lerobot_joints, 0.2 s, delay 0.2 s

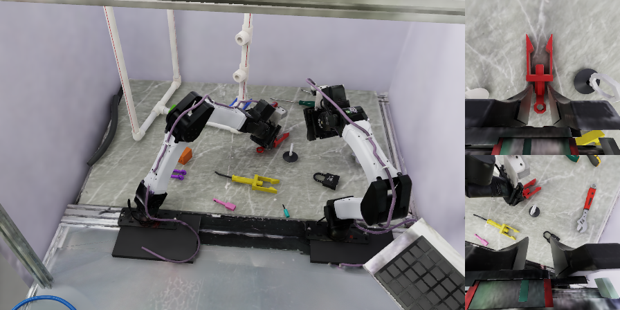R joints 20 54 59 -51 0 -1, 233 -222 224, 67 24 -71, 35 -94 0, 51. L joints -46 125 84 -9 -5 -6, 374 -70 19, 52 -41 -75, -62 -79 0, 34. Camera -740 -45 1165, 67 7 -74, 9 -100 -1
{"right_j1.pos": 19.7, "right_j2.pos": 53.7, "right_j3.pos": 59.2, "right_j4.pos": -51.0, "right_j5.pos": 0.0, "right_j6.pos": -0.7, "right_grip.pos": 58, "left_j1.pos": -46.1, "left_j2.pos": 125.1, "left_j3.pos": 84.4, "left_j4.pos": -8.9, "left_j5.pos": -5.2, "left_j6.pos": -6.1, "left_grip.pos": 39}

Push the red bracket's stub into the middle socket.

{"right_j1.pos": 19.7, "right_j2.pos": 53.7, "right_j3.pos": 59.2, "right_j4.pos": -51.0, "right_j5.pos": 0.0, "right_j6.pos": -0.7, "right_grip.pos": 58, "left_j1.pos": -46.8, "left_j2.pos": 122.0, "left_j3.pos": 72.8, "left_j4.pos": 8.6, "left_j5.pos": -6.8, "left_j6.pos": -4.9, "left_grip.pos": 40}
